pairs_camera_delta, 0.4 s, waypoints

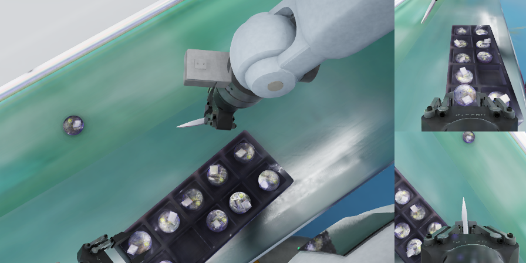R 17 -22 875, -24 25 94, 2 -96 26, 9. L -107 205 900, 57 -24 79, 65 71 -25, 41. Camera 967, 0 -33 -94

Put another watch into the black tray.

R: position x=+0 y=+0 z=+0 rotation rx=+0.1 ry=-0.1 rz=+0.0 grip=-9 | L: position x=+1 y=+5 z=+13 grip=-14
